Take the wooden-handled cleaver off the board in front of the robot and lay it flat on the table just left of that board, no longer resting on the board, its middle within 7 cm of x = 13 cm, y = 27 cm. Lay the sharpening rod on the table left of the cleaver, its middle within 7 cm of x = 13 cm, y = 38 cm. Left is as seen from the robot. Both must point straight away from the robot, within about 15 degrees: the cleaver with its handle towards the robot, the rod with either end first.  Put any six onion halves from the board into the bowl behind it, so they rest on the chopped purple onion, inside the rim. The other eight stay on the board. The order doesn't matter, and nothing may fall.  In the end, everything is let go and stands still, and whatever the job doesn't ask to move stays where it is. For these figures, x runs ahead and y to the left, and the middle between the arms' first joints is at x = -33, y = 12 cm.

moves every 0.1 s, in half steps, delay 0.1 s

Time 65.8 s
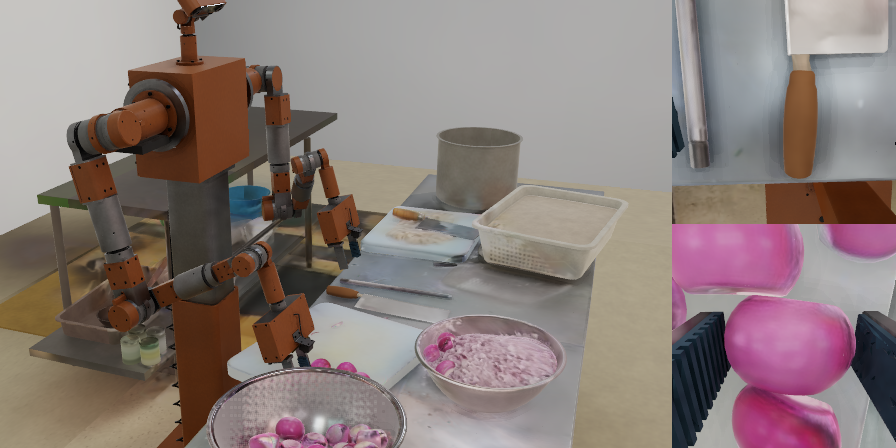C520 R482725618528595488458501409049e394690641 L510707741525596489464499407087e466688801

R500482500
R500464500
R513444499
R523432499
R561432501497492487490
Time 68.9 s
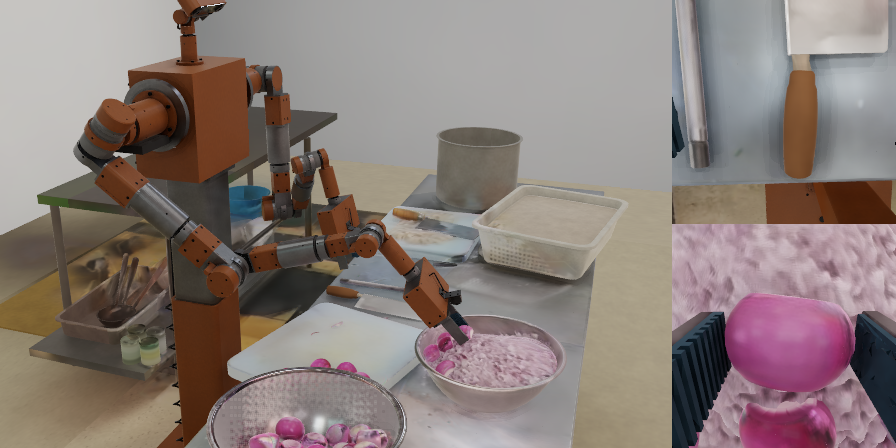C520 R569697620565575489483500401049e446665636 L510707741525596489464499407087e466688801

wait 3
R500504500
R500506500
R500506498
R500506500
R500508500
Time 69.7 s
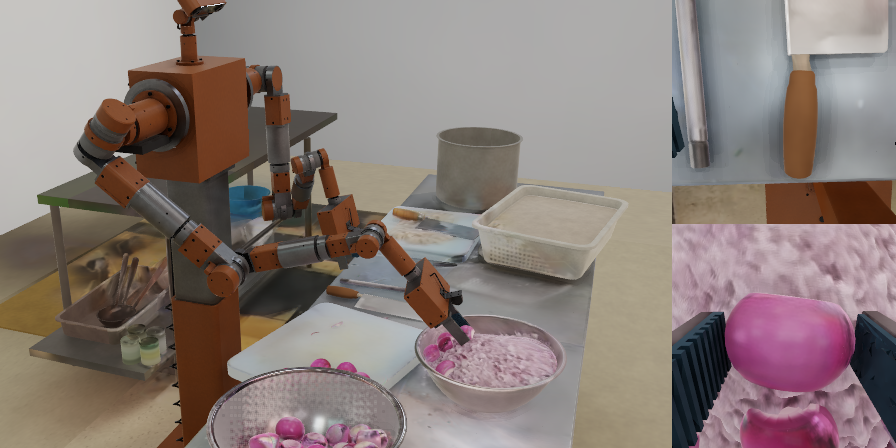C520 R570698620565575489483500401049e446665636 L510707741525596489464499407087e466688801

R500506500
R498506500
R500508500
R500506500
R500506500
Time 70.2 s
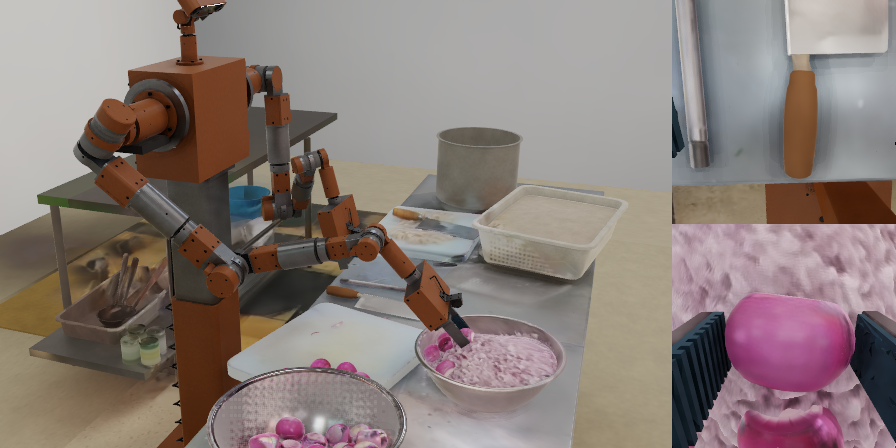C520 R570699620565575489483500401049e446665636 L510707741525596489464499407087e466688801

R500508498
R500506500
R500500500
hold
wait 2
R500502500500500500514
